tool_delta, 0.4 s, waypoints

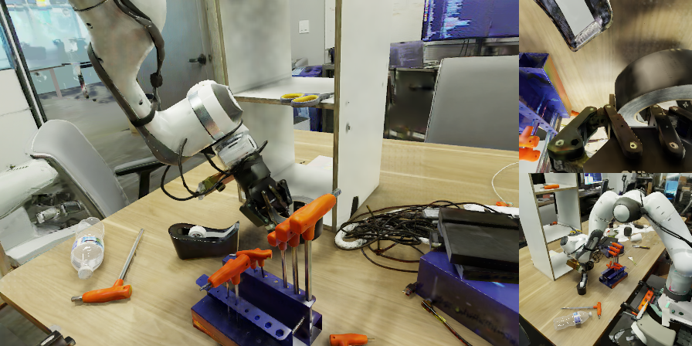R 21 399 584, 45 82 -35, 62 0 79, 32. Camera 473, -3 41 91, 100 8 0

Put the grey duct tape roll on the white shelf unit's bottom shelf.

R530576467472500459469
